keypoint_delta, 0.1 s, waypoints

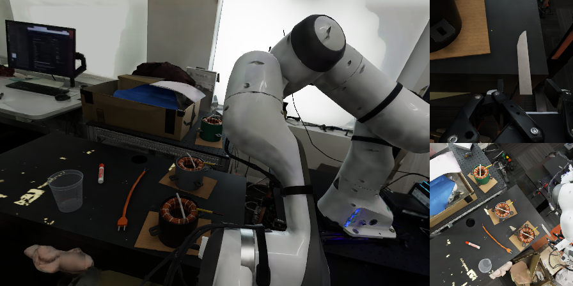R 114 548 324, 11 72 68, 99 0 -16, 61. Camera 572, 7 44 90, 99 -16 0

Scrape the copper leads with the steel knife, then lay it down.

R503511501508501499499500498
